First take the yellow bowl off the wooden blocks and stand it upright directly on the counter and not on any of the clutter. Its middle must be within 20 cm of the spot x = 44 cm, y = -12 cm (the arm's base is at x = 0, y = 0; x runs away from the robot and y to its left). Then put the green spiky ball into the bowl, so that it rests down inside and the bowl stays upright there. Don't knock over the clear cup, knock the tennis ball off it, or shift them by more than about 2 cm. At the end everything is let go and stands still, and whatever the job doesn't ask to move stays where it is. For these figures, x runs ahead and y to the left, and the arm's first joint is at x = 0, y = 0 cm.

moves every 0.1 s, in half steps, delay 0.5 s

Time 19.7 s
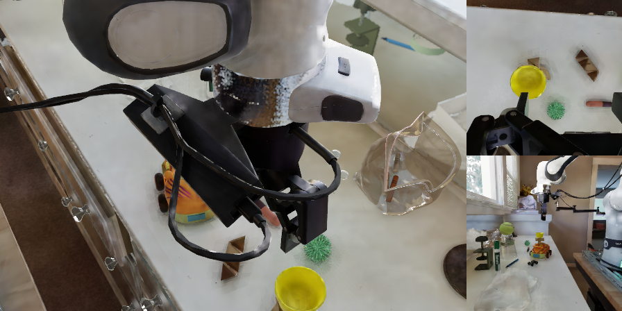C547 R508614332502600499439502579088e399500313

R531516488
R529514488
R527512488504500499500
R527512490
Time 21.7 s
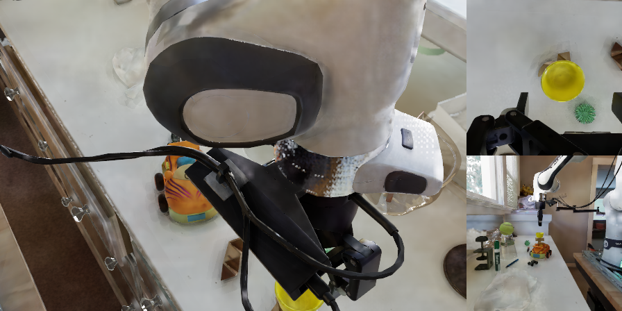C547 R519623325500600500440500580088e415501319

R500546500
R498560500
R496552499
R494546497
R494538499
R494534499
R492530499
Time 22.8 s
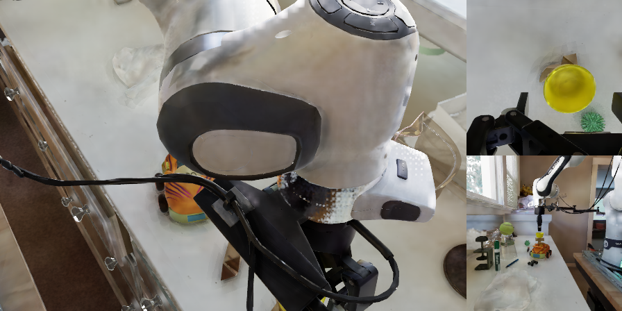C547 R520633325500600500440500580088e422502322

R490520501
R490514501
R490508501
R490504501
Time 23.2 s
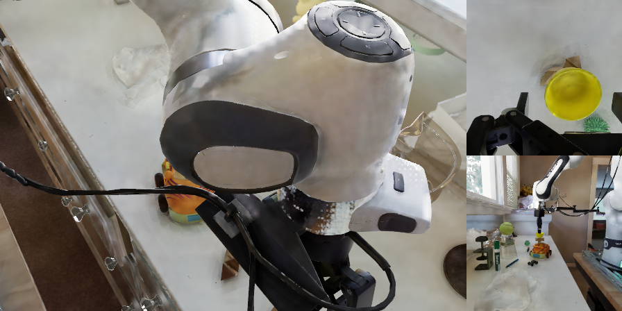C547 R521636324500600500440500580088e424503323

R490502501
R490502501
R492500503
R494498503
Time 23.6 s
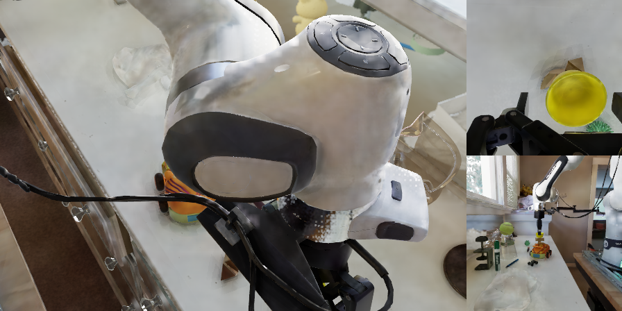C547 R521639324500600500440500580088e426503324

R496496503
R496494503
R498494502
R498494502
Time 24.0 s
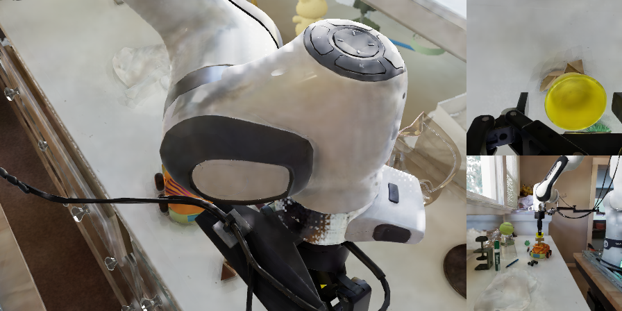C547 R520640324500600500440500580088e426503324

R498496502
hold
hold
hold
hold
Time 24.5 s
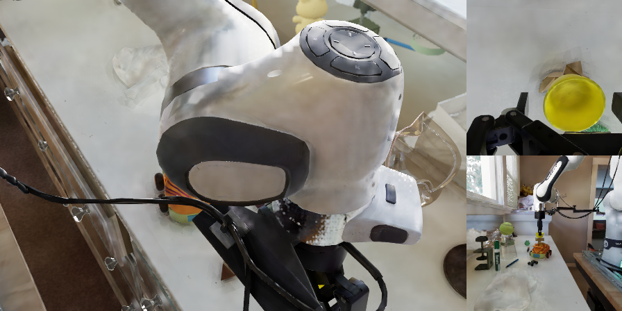C547 R520639324500600500440500580088e425503324

hold
R500500500500502500460
R500500500500502500460
R500500500500502500460
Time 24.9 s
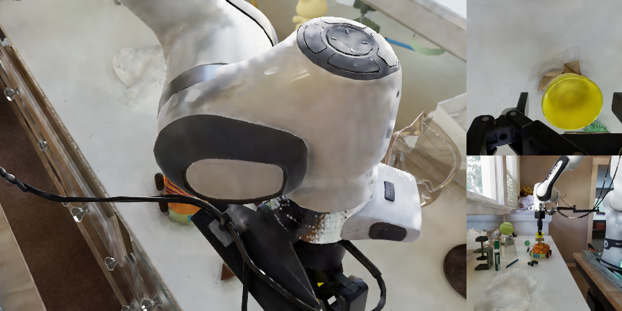C547 R519639325500600500440500580088e425503324

R500500500500502500460
R500500500500502500460
R500502500500500500460
R500502500500500500460
R500502500500500500460
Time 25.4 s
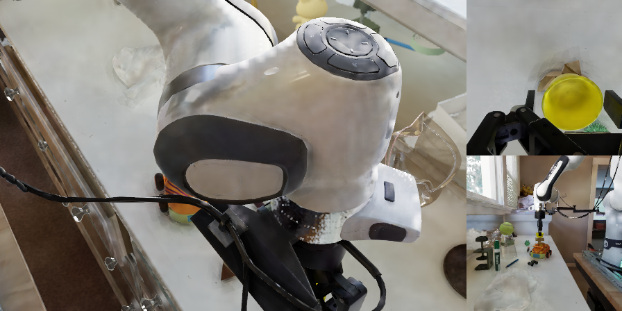C547 R519639325500600500440500580070e425503324

hold
hold
hold
hold
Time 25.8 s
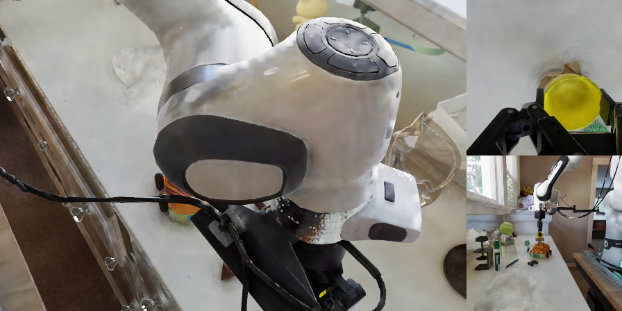C547 R519639324500600500440500580058e424503324

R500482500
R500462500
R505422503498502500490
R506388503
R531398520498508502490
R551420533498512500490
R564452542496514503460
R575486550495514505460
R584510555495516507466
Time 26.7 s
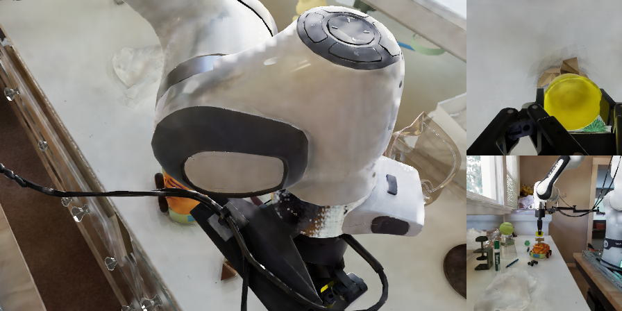C547 R520633325501600501441499580058e422502322

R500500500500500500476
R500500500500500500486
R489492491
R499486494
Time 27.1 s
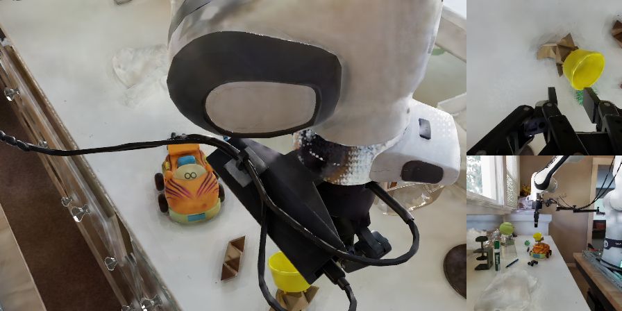C547 R526622330503600503444499583029e418501321

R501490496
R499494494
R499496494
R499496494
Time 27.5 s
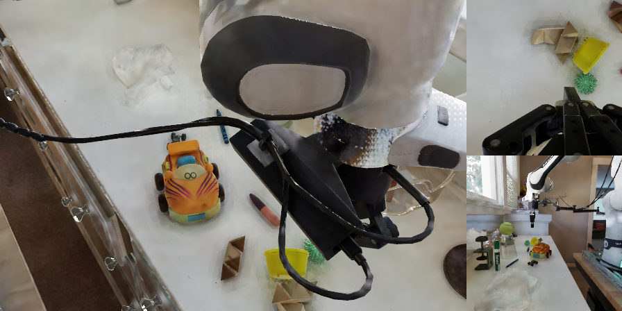C547 R529623334502600503447499585000e423502324

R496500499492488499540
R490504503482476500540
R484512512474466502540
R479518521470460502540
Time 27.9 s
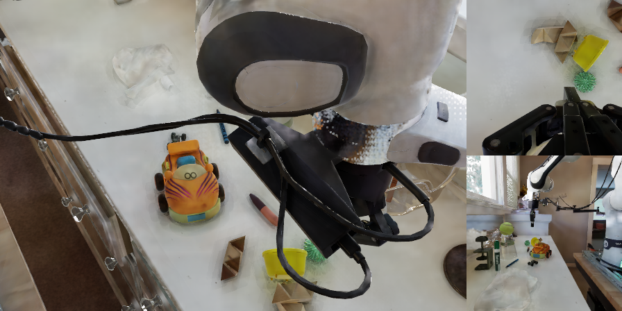C547 R529622334503600503447499585000e422502323

R475522526470458502540
R474522528468458500540
R475522526466458501531
R475522526466458501522
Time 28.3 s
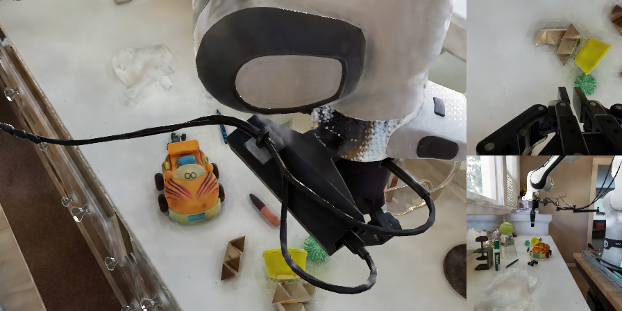C547 R528622334503600498440503580022e421502324

R477522527466460501512
R477522525466460501500
R477522525466460499500
R479522521468462500500
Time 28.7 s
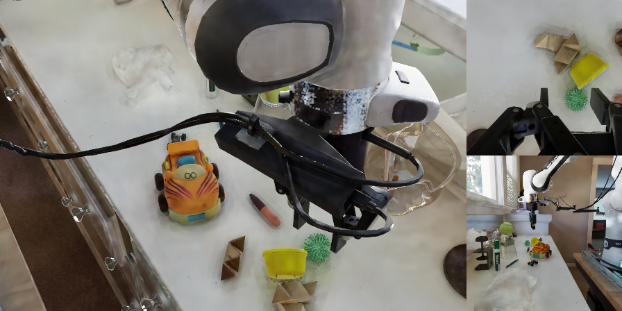C547 R525625337503599485425512565055e421502325

R486518514474474500500
R489516512478480499500
R495514509478482499500
R495512509480484499500
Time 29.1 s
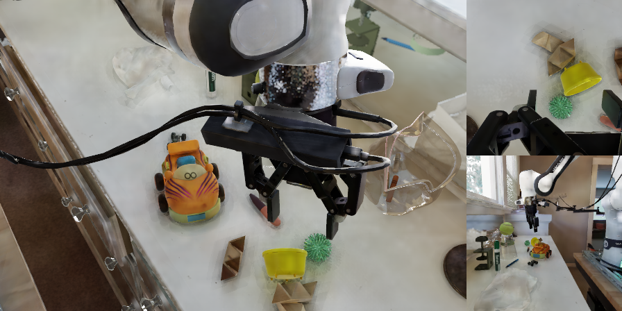C547 R520629342509595469411522540072e421502327

R495512509480486499500
R495512509482488498500
R495512509482488498500
R495512509482488498500
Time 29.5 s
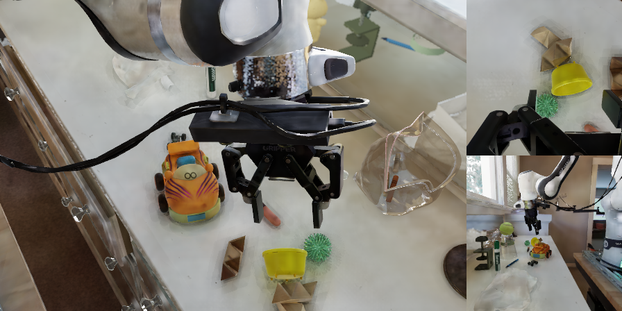C547 R517631345514591462406525523072e420502329

R499508506486494498500
R503506504490498497500
R506502499492502497500
R508500497492502497500
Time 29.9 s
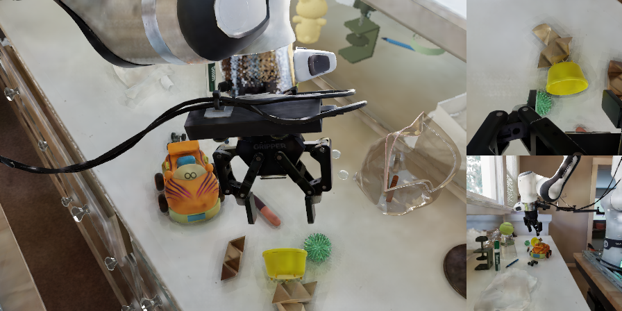C547 R515633346517589458404526514072e421502330

R508500497492502497500
R508500497492502497500
R508502501494502499500
R508502503
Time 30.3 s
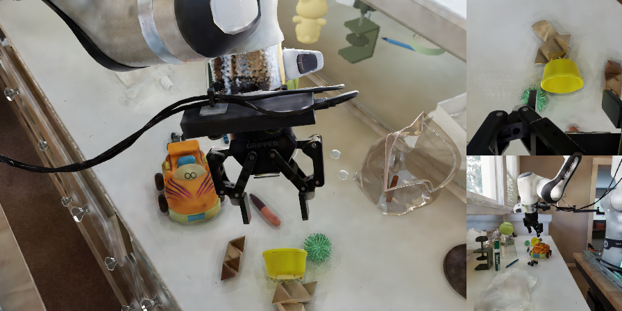C547 R514634348519587455404526509072e421502331

R508500503
R508500501
R504498499
R502498500
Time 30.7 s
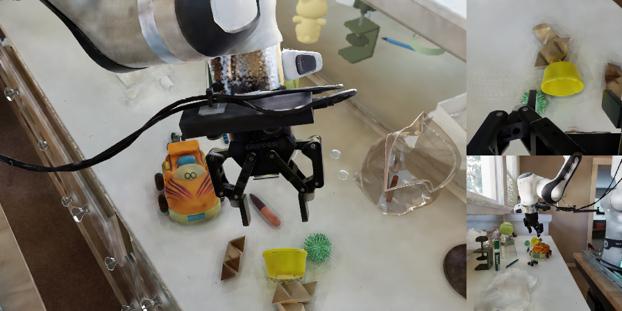C547 R514634347520586453404526509072e421502331

hold
hold
hold
R503522490
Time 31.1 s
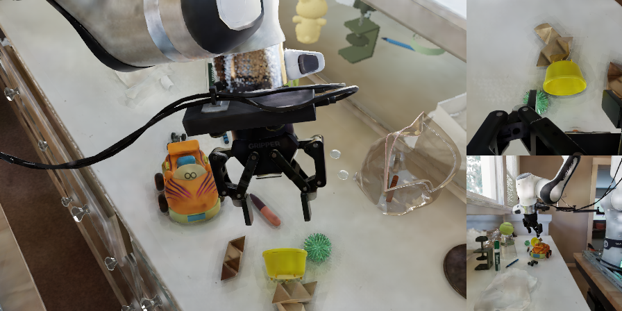C547 R515634347519586452404527509072e423503332

R505538481
R509552475504500499500
R511552476
R509548481506500499500
R508542483506500499500
R507536489508500499500
R507530491508498499500
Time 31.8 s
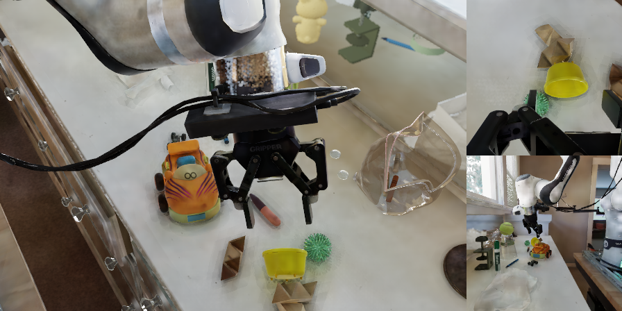C547 R516636346519585451404527508072e424503333

R507528491508498499500
R505526491508498499500
R505526491508500497500
R505526491508500497500
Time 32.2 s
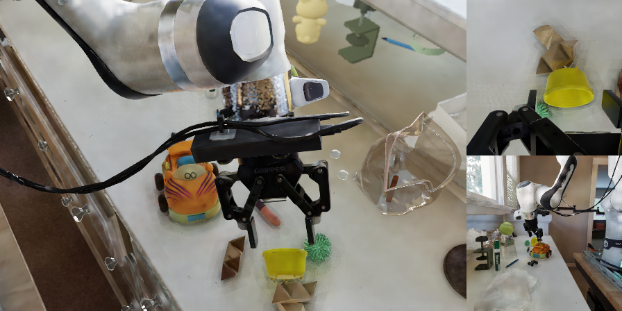C547 R517642343519585451404526509072e428505335

R503520494506500499500
R501516496506500499500
R500510498506500499500
R502508500508498499500
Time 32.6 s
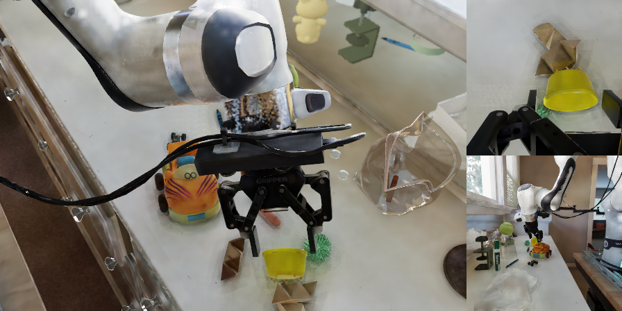C547 R517645342519585451404526508072e430506336

R502508500508498499500
R502508500508498499500
R500506498
R495506497
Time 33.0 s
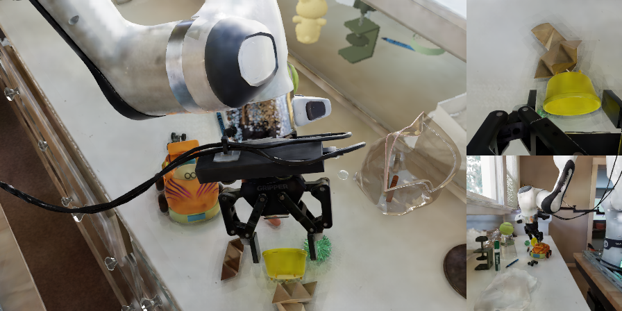C547 R518646341519585451404526509072e431506336

R496502499
hold
hold
hold
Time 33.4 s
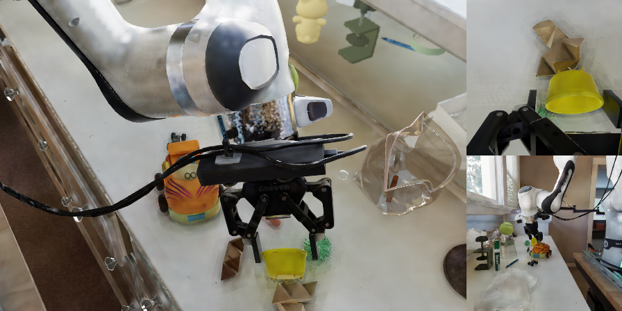C547 R518647341520586453404527509072e432506336

hold
hold
hold
hold
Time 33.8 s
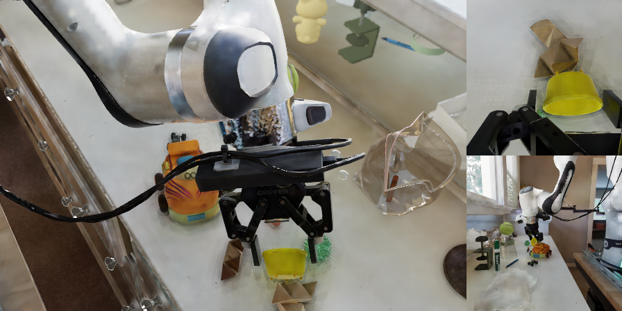C547 R518648341520587454404527509072e432506336

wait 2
R500498500500500500460
R498498500500502500460
R498500500498502500460
R498500498498502500460
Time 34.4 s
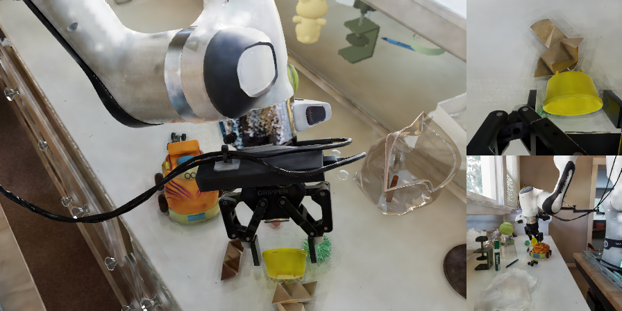C547 R518648341520587454404526509072e432506336

R498500498498502500460
R498500498498502500460
R498500498498502500460
hold
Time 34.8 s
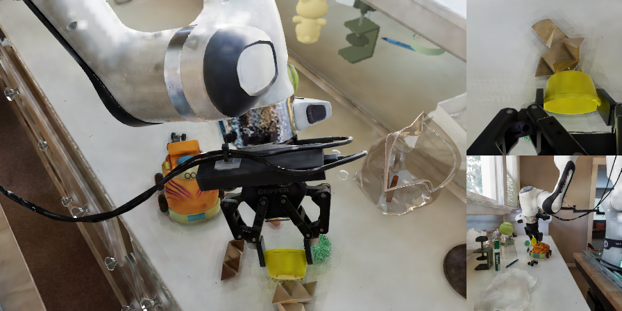C547 R518647341520587454404527509058e431506336

hold
hold
hold
hold
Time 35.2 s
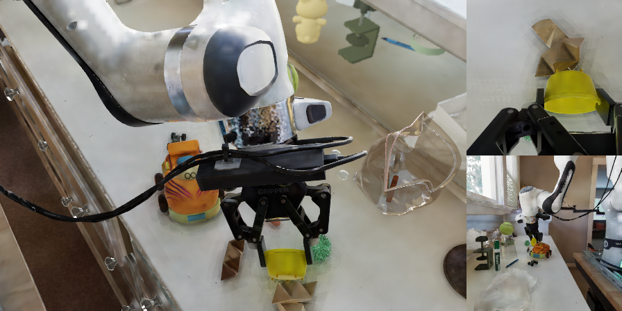C547 R518647341520587454404527509058e431506335

R501500504
R501500504
R501500504
hold
hold
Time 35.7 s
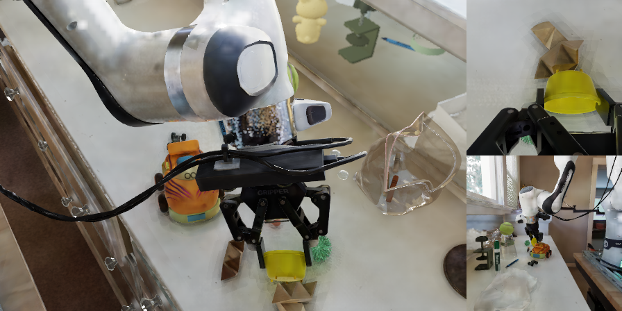C547 R518647340519586454404526509058e431506336

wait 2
R502492502504498501490
R500484502508496503490
R500468502521490507490
R500454502532482510490
R502444498540478511490
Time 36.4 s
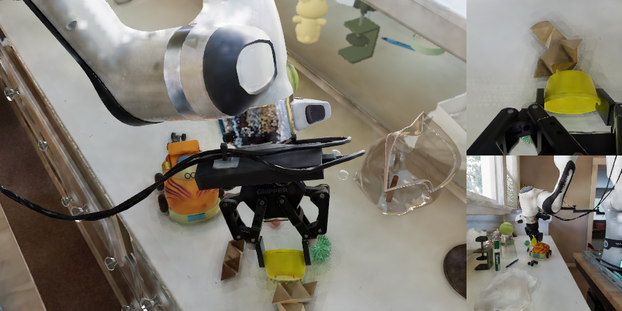C547 R518647341519586454404527509058e431506335

R501436494544474512490
R511440492546474512490
R522444495546472510490
R538464497547472508490
R552480497545470508490
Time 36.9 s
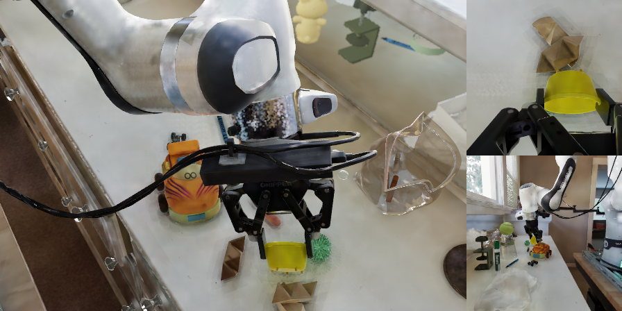C547 R518643342517592464403521509058e427504332

R568494493545470506490
R579502489541472506490
R583510485540472509490
R587516484538472511490
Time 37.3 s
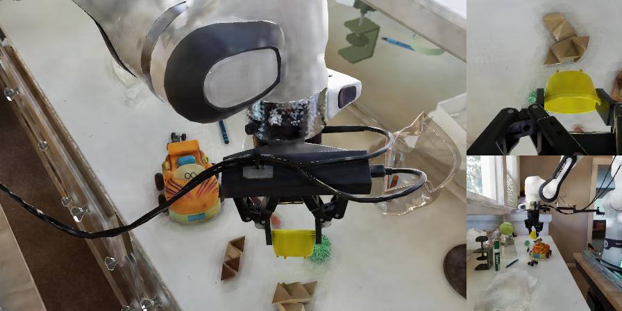C547 R520634343510599488401511503058e422502327

R589518484538472511490
R592520481540474511490
R590528482540474509490
R588538482540474509490
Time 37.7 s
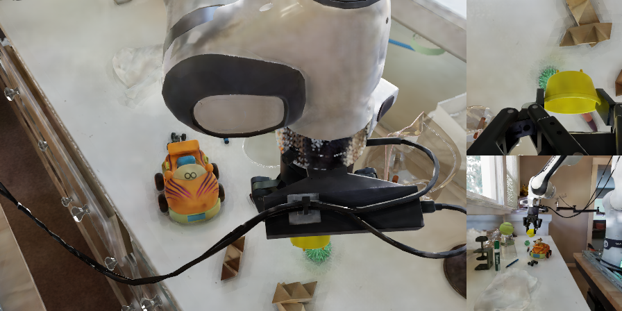C547 R526632345505599515400506493057e425503326

R580552483538476509490
R570562482536476509490
R556556482525482505490
R544556482521486503490
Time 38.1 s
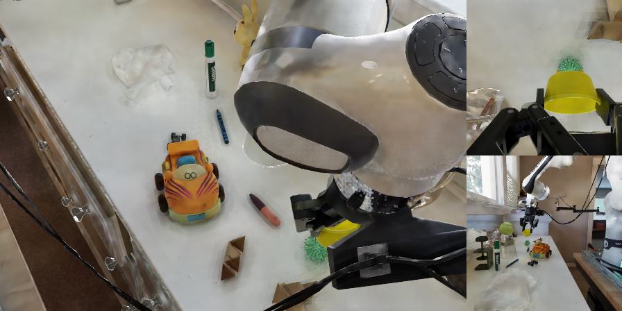C547 R535632345495593537402501483057e437508328

R534550483516488502490
R528542484516490500490
R526538480514492498490
R523532479510494497490
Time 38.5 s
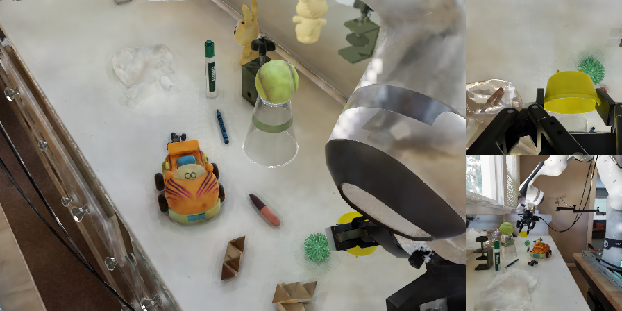C547 R542637345484584552404499473057e451516327

R521530477506496497490
R519530479
R517532479
R515534480
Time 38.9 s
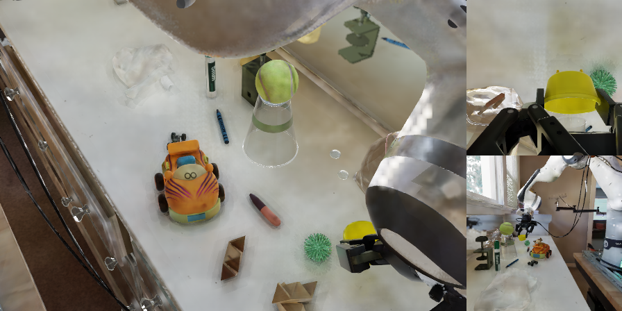C547 R544642346479579558405499468057e459523326

R515530478
R515524476
R517520475
R517516475
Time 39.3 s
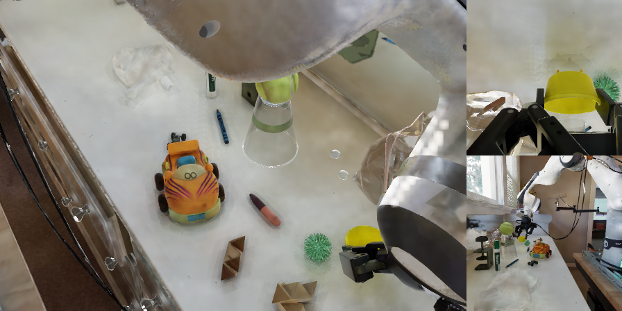C547 R544645346478578559406499467057e461525326

R517516477
R515516478
R513516480
R510514486
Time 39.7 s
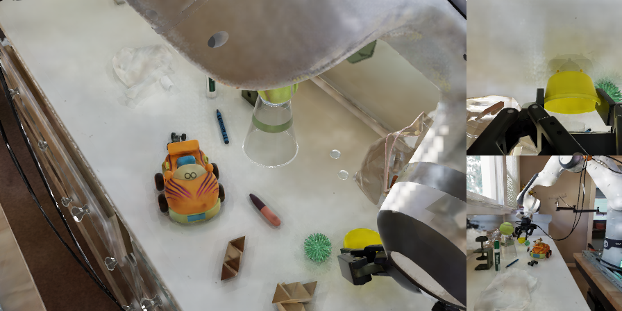C547 R544646346477577559406498466057e462526326

R509510493
R506504499
R502504502
R500504502
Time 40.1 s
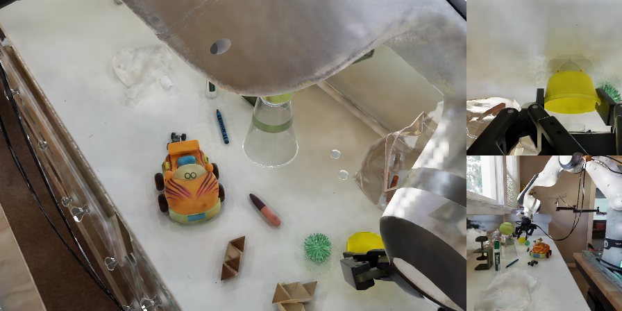C547 R545647344478577560406500466057e463527325

hold
R498504500
R498504500
R498504498498500500517
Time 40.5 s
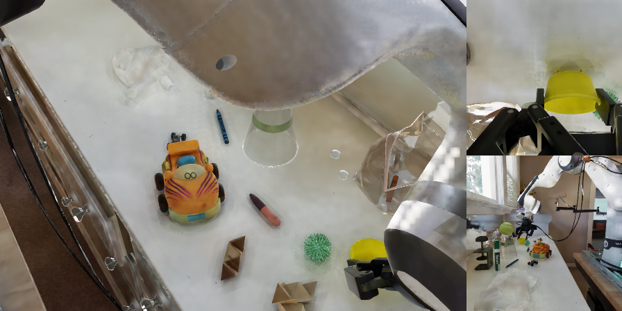C547 R546648343479577560406501466057e464528324

R498504498498500500517
R498504498498500500517
R496502501498500500511
R496496501
R496492501
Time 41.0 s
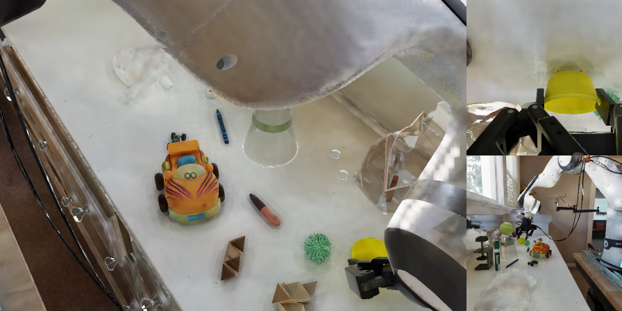C547 R546648343479577560406501466057e464528324

R496490499
R495490497
R495490497
R495490497
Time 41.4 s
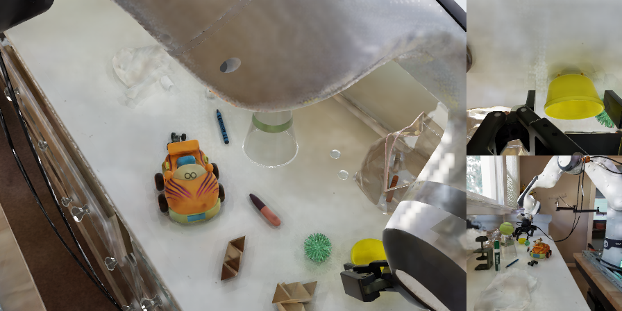C547 R547649343480578559406501466074e464529324

R495492497
R494494499
R494482499496500499500
R492472499492498497500
R494450499477494491500
R494434501464494487500
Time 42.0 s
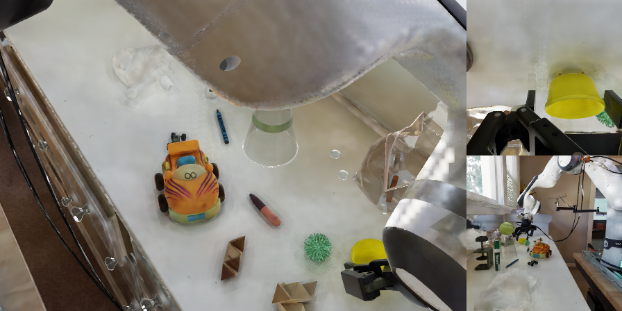C547 R547649343480578559406501466074e464528324

R483424508455492482500
R470422516453492478500
R446442521451492478500
R432462521455492478500
